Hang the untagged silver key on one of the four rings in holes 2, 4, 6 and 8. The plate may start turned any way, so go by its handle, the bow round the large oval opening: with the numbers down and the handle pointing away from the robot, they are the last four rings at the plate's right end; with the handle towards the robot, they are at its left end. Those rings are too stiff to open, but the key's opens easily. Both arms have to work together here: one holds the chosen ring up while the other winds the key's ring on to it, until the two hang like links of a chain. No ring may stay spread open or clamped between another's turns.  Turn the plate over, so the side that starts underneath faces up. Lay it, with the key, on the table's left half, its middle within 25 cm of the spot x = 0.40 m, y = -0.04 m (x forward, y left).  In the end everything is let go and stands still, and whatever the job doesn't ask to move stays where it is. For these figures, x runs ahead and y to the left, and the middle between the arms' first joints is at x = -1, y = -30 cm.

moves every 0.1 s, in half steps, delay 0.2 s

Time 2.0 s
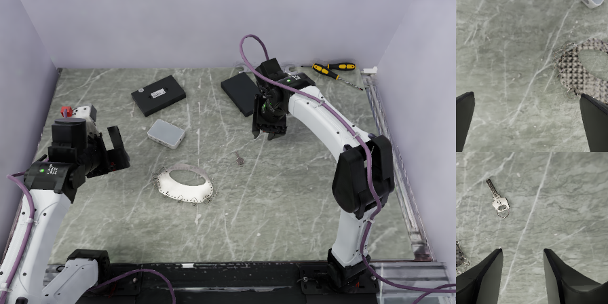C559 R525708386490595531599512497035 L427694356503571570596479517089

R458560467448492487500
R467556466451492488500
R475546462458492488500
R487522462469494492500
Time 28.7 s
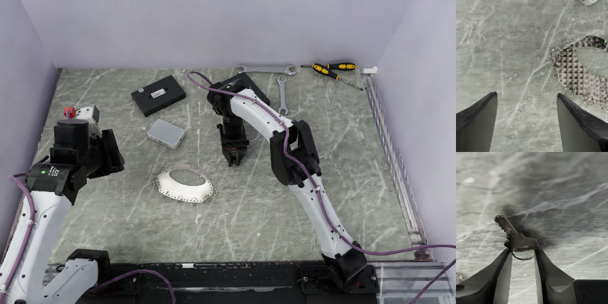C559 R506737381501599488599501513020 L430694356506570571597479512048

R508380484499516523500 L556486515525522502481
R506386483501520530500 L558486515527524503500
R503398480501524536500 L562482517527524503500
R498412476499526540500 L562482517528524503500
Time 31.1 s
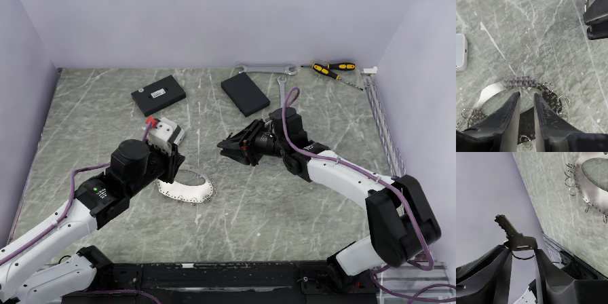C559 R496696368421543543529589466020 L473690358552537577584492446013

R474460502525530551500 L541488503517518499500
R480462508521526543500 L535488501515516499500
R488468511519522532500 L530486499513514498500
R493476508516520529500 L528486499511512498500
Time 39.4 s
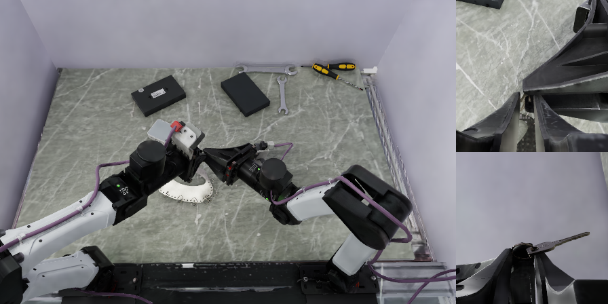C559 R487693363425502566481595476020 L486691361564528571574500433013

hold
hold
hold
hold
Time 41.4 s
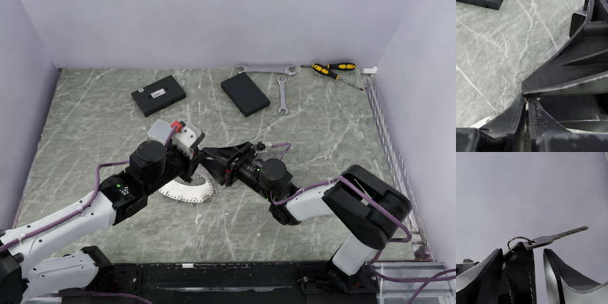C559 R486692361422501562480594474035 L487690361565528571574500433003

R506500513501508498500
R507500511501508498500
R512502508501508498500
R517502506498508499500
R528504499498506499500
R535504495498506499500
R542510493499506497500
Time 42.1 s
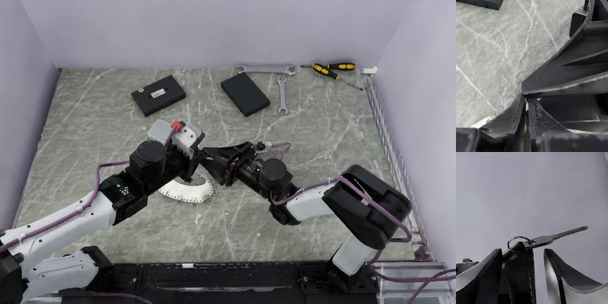C559 R486692361422500563480595475036 L487690361565528571574500433003

R540516493497506497500
R539518496497506497500
R537516498496506499500
R537514496
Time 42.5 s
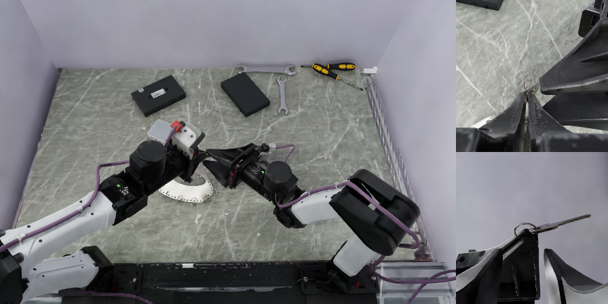C559 R489691359422500563480595475036 L487690361565528571574500433003

R535512495
R532508498
R525506500
R522508503
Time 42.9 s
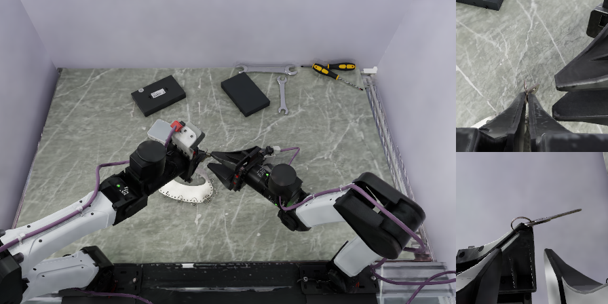C559 R491692358423501563480595475036 L487690361565528571574500433003

R520510503
R520510503
R520510503
R516508503
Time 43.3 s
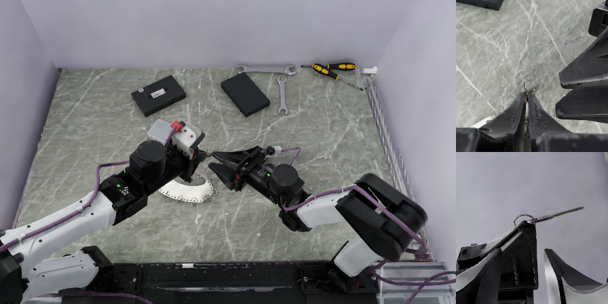C559 R492692358423500563480595475036 L487690361565528571574500433003

R510502501
R504498501
hold
hold
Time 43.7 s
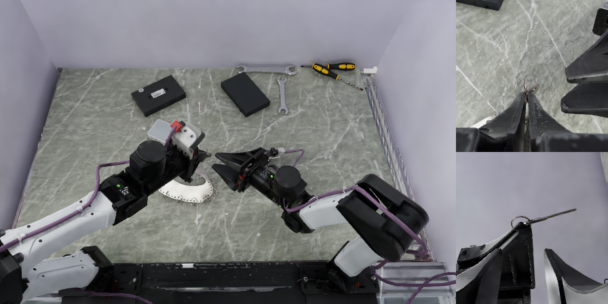C559 R494693358424501565480595475036 L487690361565528571574500433003

R507502498500492487482 L475492500503498499498
R512506496503486473482 L449484500503494497498
R515512494505480460487 L429476499505492497498
R508524490504474451500 L423480491505494497498
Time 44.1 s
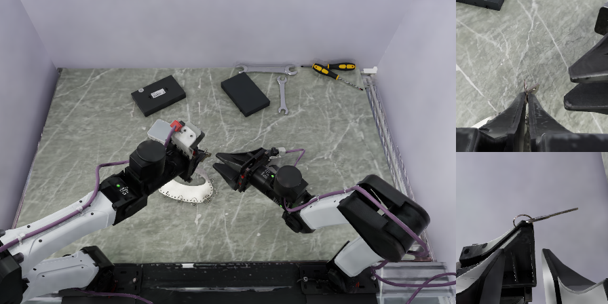C559 R495692358423501564481595475025 L486689361564527572575500434003

R496538488502470444500 L427500484
R492546487499468441500 L432520481496502507498
R493550483500468439500 L437528481493502508498
R496550482500468439500 L442528478494504506498
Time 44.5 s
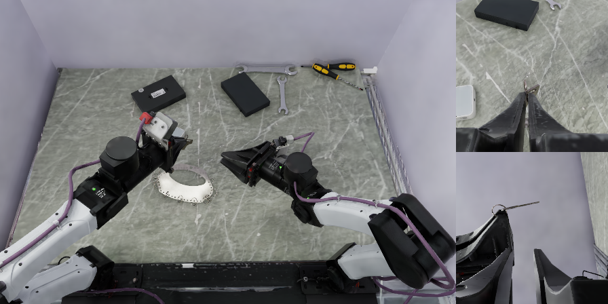C559 R498690358420511559498598480018 L473679364559517579580499440003

R496548482499468441500 L446526480494504506498
R498546482499468441500 L449526481494504506498
R498546480501468441500 L453526482494506506498
R498548480501470441500 L458526482494506506498
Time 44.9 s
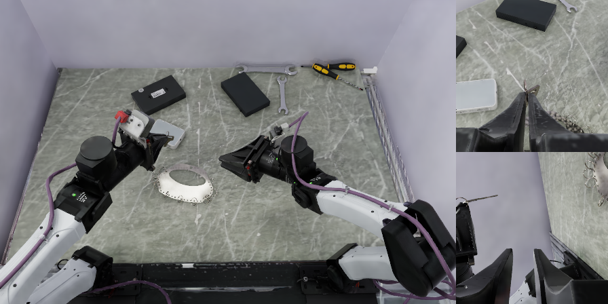C559 R498693357418529549524596483018 L462676364556514582582499443003

R498556480499470441500 L460524482494506504498
R497560478497470440500 L464522482494508504498
R495558477500470439500 L468520483495508503498
R495558477501470439500 L470520483495508503498
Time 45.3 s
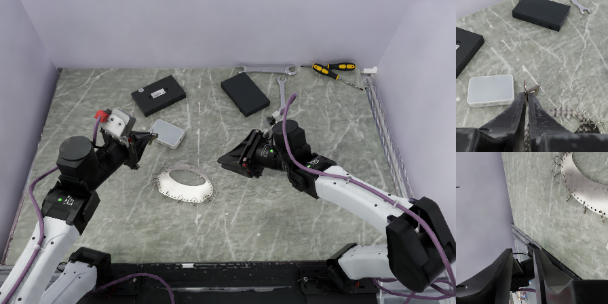C559 R497695357421546541547588491018 L453674364553513584584500446003

R496556480501470439500 L474516483495508503498
R499558483501472439500 L476514483495508503498
R499558483501472439500 L478512484496508501498
R500558481504472438500 L479508487497508501498
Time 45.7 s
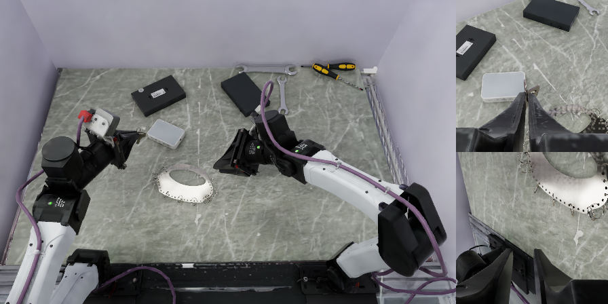C559 R495700356429562533566575500018 L446673363552512585585499448003

R503558480504472438500 L482504485499508502498
R504558480504472438500 L484500486499508502498
R508562484504474438500 L486498485499508502498
R510562484504474438500 L487498487499508502498
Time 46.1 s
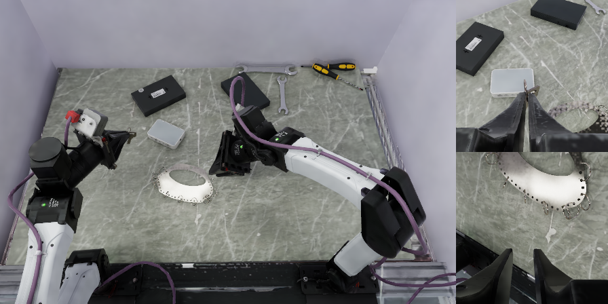C559 R492705355441576527581558512018 L441673363551511586586499449003

R511566485504474438500 L491498489500508500498
R513566485504472438500 L493500489498508499498
R515564486505474441500 L497502491497506501498
R519560487503476446500 L499500491497506501498
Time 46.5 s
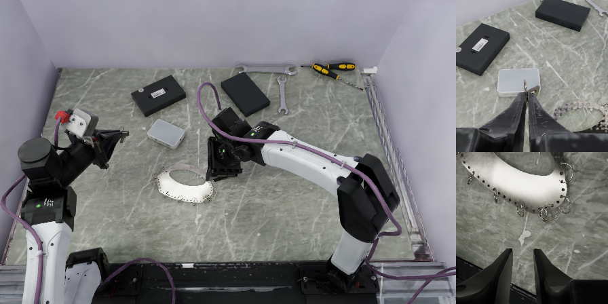C559 R490713354457587524590538523018 L437672363550510586586499450003

R521552488504480451500 L503502491499506502498
R522536491503484461500 L503506491497506501498
R520530492503488467500 L503508491497506501498
R520524490501488471500 L504510493496506501498
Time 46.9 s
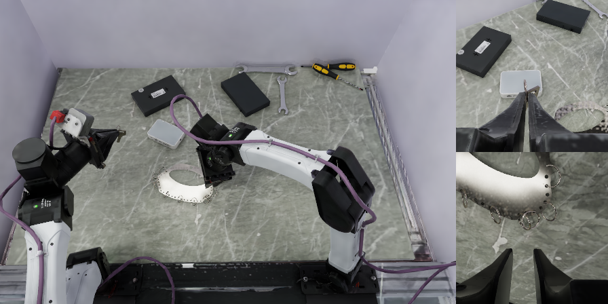C559 R489720354473594522593519533018 L436670363551509586586499449003

R516526491501488471500 L504510493496504501498
R514528490499488472500 L504508493
R515528488499490472500 L504508493
R516528489499490472500 L502508494
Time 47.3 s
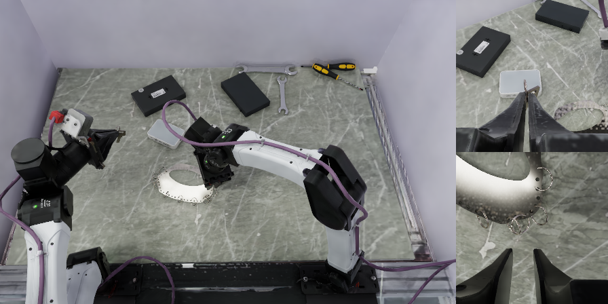C559 R490723354479595523592512536018 L436671362551509585586499449003

R516520489499492477500 L501504498
R515514488501492479500
R515510488499494483500
R514508490499494483500
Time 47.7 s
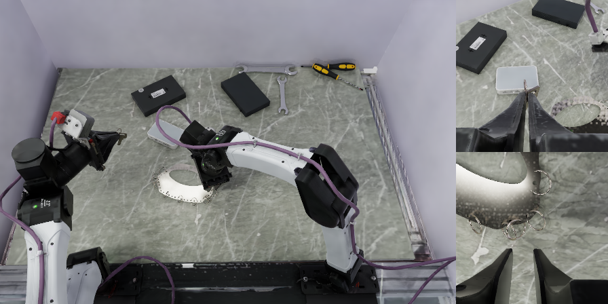C559 R490726354483596523592507538018 L436672362552510584585498447003

R515508488497494484500
R514508490497494484500
R512508489496496486500
R512508489498498489500
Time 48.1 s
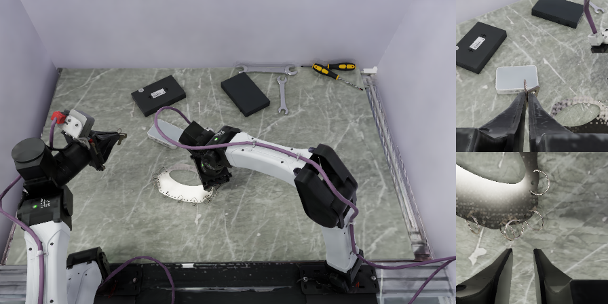C559 R490726354485596524592505539018 L436672362553510584585498447003

R511504493498500493500
R508500496
hold
hold
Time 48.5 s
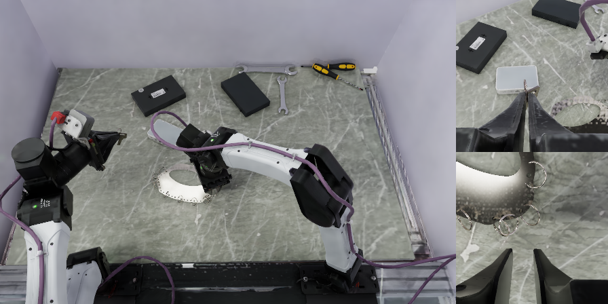C559 R491727353490597522591500541018 L436672362553510584585499447003

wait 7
R500500506490496509500
R502502511481494519500
R504504512472492526500
R508506515466492531500
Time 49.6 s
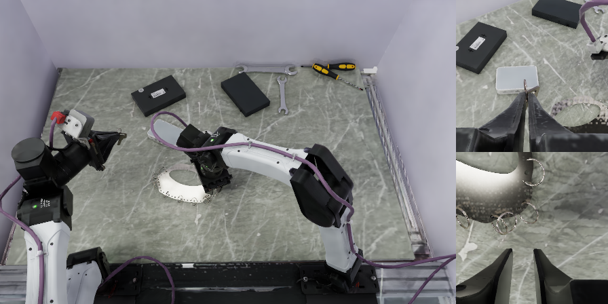C559 R492727352489597521591501542018 L436672362552510584585499447003

R506510506463488534500
R501514496461484535500
R499518491459482535500
R498522489456482536500
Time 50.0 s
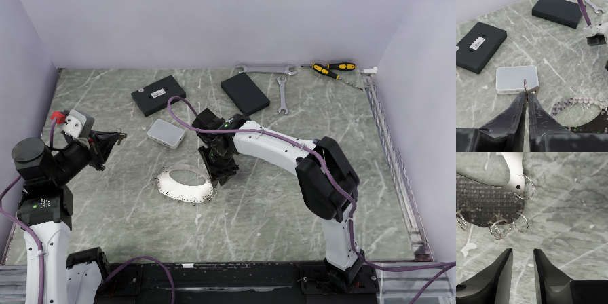C559 R494727358477597510590518541018 L436672362552510584585499447003

R498526489456484536500
R493522489458484537500
R489510490468486532500
R482506490473488529500
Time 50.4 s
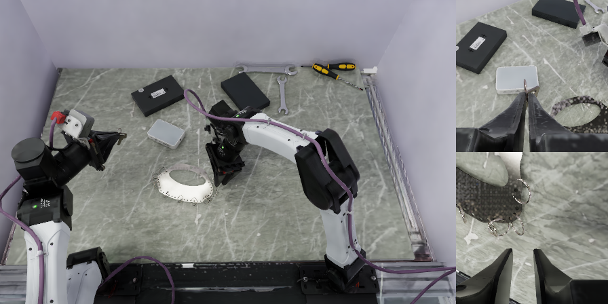C559 R495730359464593492584536540018 L436672362552510584585499447003

R480502489476488528500
R480502491479490525500
R484508490481492519500
R487504489485496514500
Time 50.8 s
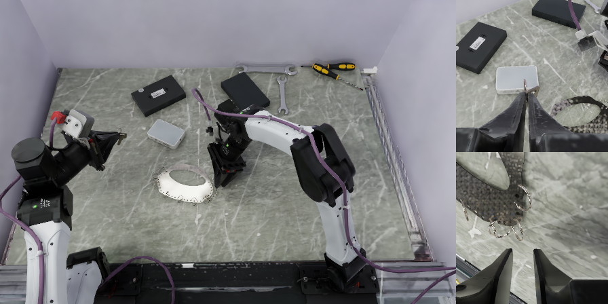C559 R495732359455587481578549539018 L436672362552510584585499447003

R489498490490496511500
R490494492492498512500
R489494494492498510500
R489494494492498510500
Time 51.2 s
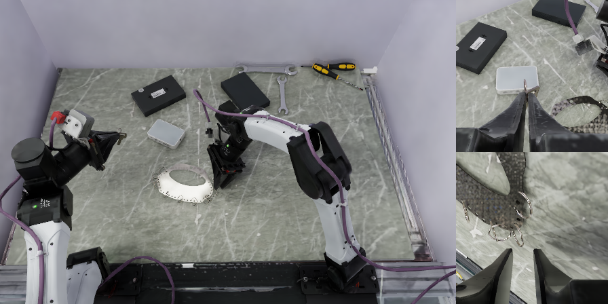C559 R494734358453585477576552538018 L436672362552510584585499447003

R492494493492498510500
R493494496493498508500
R494498498494498504500
hold
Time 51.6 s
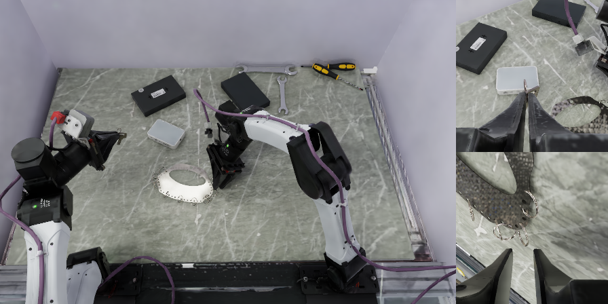C559 R493733358451584475575555537018 L436671362552510585585499447003

hold
R504500495
R506498496
R505500497
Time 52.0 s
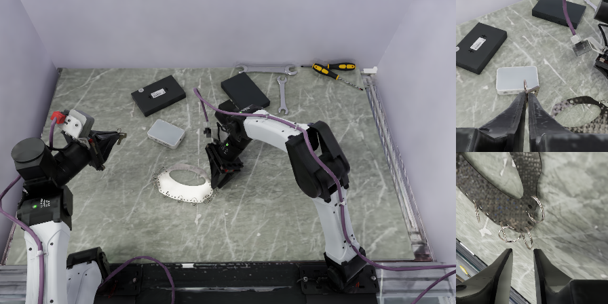C559 R492733358449582474573557537018 L436671362552510585585499447003

R505500497
hold
hold
hold
